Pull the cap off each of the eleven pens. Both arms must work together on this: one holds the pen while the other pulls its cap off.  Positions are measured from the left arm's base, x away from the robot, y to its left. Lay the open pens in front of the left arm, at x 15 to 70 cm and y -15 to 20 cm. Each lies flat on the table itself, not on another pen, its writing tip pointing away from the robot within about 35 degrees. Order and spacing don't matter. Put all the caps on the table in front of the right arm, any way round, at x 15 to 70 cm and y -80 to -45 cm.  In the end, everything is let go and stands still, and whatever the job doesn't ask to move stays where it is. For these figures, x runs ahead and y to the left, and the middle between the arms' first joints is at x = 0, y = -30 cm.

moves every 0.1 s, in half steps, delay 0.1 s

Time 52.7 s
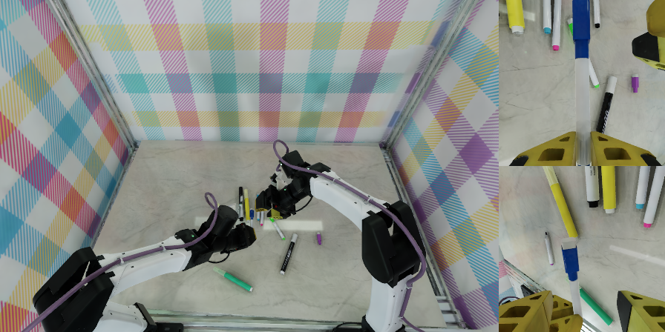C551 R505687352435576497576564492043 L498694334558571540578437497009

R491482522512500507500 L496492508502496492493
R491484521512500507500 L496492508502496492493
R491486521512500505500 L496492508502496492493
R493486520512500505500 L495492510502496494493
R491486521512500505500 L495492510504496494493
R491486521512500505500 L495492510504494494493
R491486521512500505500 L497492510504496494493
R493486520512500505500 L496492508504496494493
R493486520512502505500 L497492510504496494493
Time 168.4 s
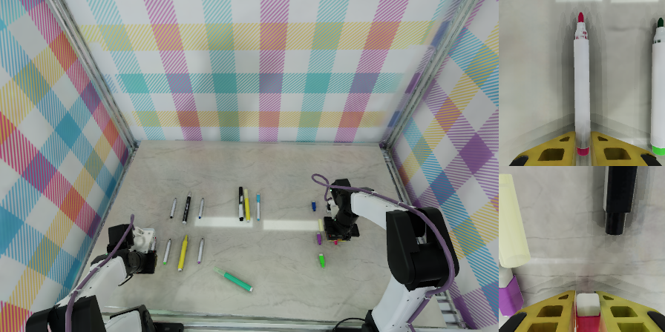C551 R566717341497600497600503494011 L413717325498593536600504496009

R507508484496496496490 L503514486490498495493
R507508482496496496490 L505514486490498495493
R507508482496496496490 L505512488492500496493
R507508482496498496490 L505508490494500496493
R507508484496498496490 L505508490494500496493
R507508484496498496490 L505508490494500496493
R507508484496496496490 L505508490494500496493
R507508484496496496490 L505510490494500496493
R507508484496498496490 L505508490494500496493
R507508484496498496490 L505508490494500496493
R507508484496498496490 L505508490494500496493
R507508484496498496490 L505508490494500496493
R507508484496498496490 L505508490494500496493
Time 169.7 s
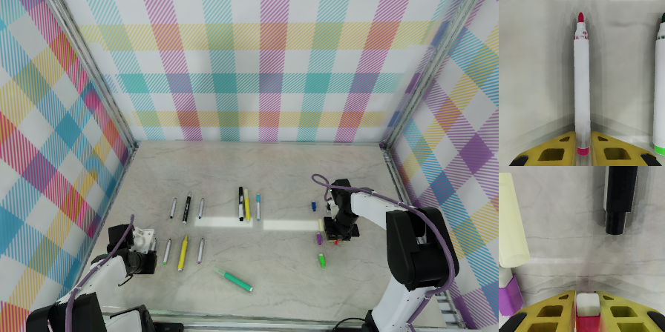C551 R567717341497600496600503494011 L413718325499594535600503496009

R505506486 L505508490494500496493
R504504492 L505508490494500496493
R504502494 L505508490494500496493
R504502494 L505508490494500496493
R504494496502498498514 L504500496498500498521
R504486500504498498513 L502492500502500498521
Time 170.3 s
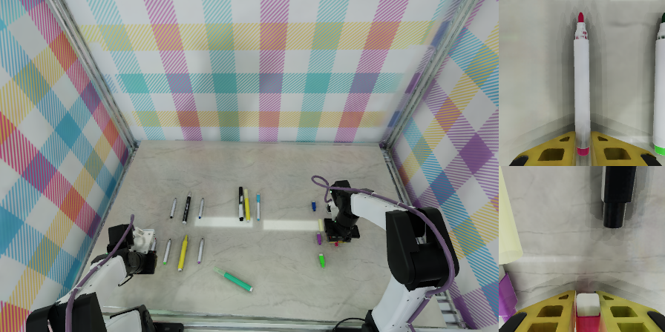C551 R567717340497600496600502494011 L413718325499594535600503496009

R502464508514498499511 L499460516520500503517
R503444516522498499500 L496430530534500508500
R499418526532498502500 L515392549552500507500
R496402536538498502500 L537376556558500505500
R487398549525500517500 L589404559540500492500
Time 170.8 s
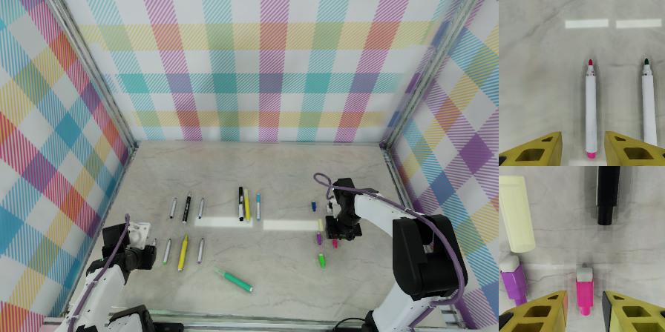C551 R567711341497600504600503494023 L412707330494585553600509497028

R477396561510500530500 L625434561521498481500
R470402570496500538500 L642458567505492476500
R465418562486498543500 L638466573497482474500
R460446530482494537500 L632464581499478478500
R461454512484494529500 L635460587503476480500
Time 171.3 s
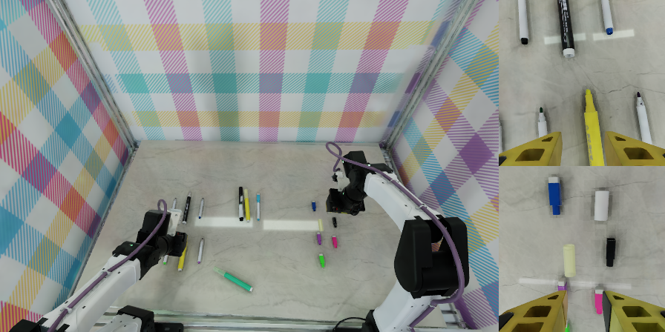C551 R566694356486598515599515494023 L437701338507583555599501486028

R468464498489494521500 L639458589505478484500
R476472495493496514500 L643462585501480486500
R481482491495498512500 L642468579499482488500
R484488493495498510500 L640474571497484490500
R486488497497498510500 L635482561494486494500
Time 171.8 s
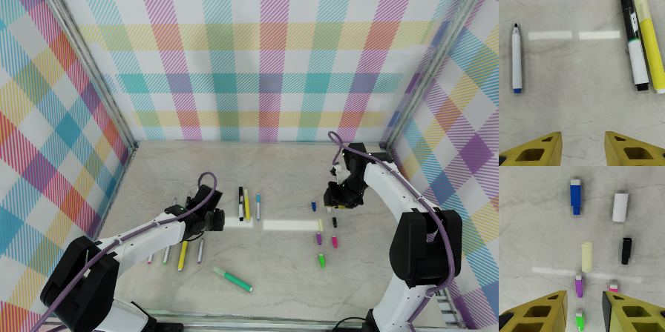C551 R563690358478597509597523494023 L467698353511586551599493490028

R486488499498498508500 L633488555490488499500
R486486499498498508500 L633494553490490501500
R486486499498498508500 L631500551488490503500
R488486499498498508500 L604528535484492509500
R488486499498498508500 L577552520481492513500
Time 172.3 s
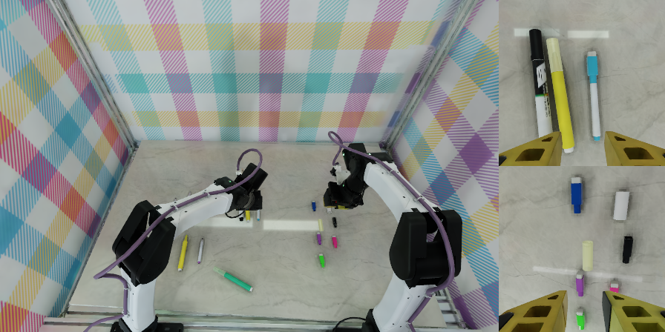C551 R562690358477597509597523494023 L500697369514587547599488492028

R488486499498498508500 L530572496479492519500
R486486501498498508500 L501578484481492521500
R486486501498498508500 L489552479487494517500
R488488501498498508500 L495522486495496510500
R490492501498498506500 L502502492500496506500
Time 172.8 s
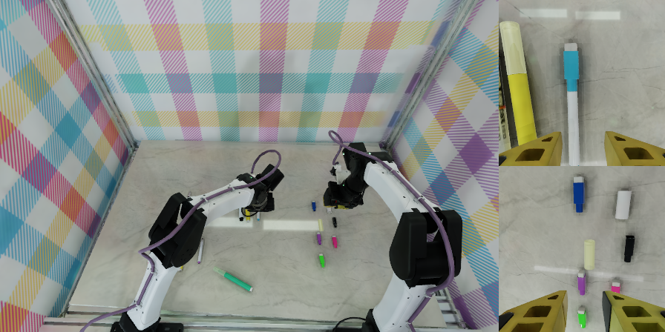C551 R562689358476597508597524494023 L506709370506593537600495495028

R490492501498498506500 L504498494
R492492502 L504498496
R492490502 L504498494
R492490502 L504498494
R492490502 L504498494
R492490502 L504498494
R492490502 L504498494
R492490502 L506498496
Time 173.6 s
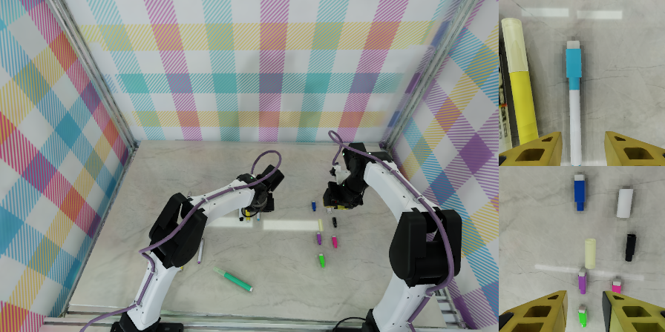C551 R562689358476597508597525494023 L506709370505593537600496496028

R492492502 L504498498
R494496500
L496506500
L498506500
L498506502
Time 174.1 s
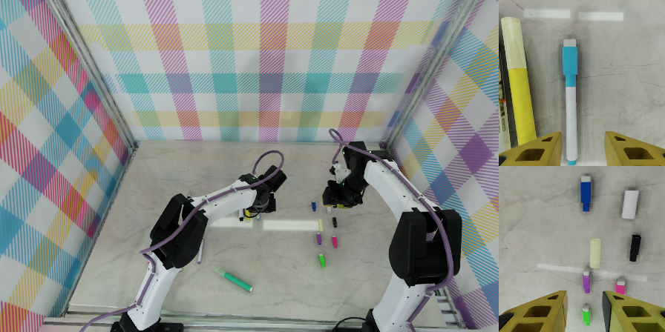C551 R561688358474596507596527495023 L506708369504592538600497496028

L498506502
L498506502
L498506502
L498504502
L498504500
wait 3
L498508500
L498512498498500502500
L498516498
L496520496496500504500
L496522498
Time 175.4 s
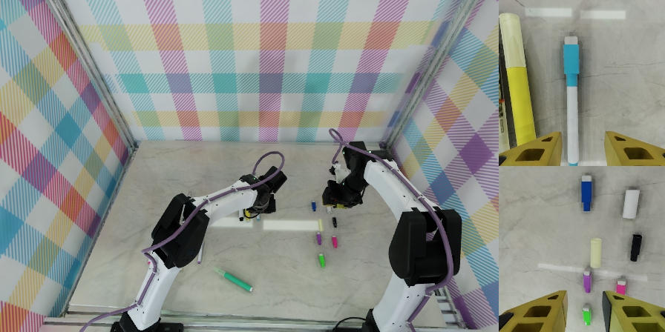C551 R561688358474596507596527495023 L506709369503593537600498497028

L496518498
L496518498498500504500
L496518498
L496520498498500504500
L496520496496500504500
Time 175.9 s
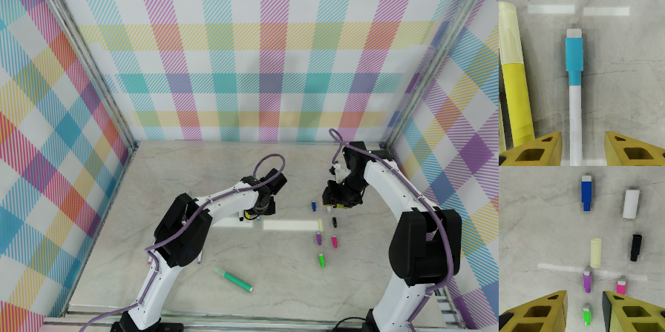C551 R561688358474596507596527495023 L506713369501593536600500497028

L496520496
L498518496
L498516496496500502500
L496520496
L496520496496500504500
